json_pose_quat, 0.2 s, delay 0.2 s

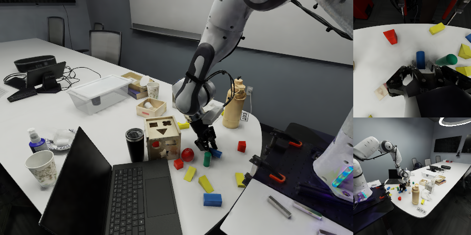R 409 -9 21, -55 -7 -83, -13 99 1, 50. Camera 120 598 609, 54 -65 -54, -76 -65 2
{"arm": {"position": [0.409, -0.009, 0.021], "rotation": [0.291, 0.064, -0.954, 0.016], "gripper": 0.050}}

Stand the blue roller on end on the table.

{"arm": {"position": [0.410, -0.009, 0.020], "rotation": [0.291, 0.064, -0.955, 0.015], "gripper": 0.011}}
